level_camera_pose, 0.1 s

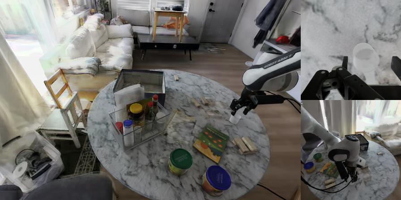R 524 539 579, 0 100 -3, -99 0 -14, 72. Camera 609, 4 63 78, 100 -6 0
R631635395500600497401500486072

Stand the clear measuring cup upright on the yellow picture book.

R631642397501600500401501486072
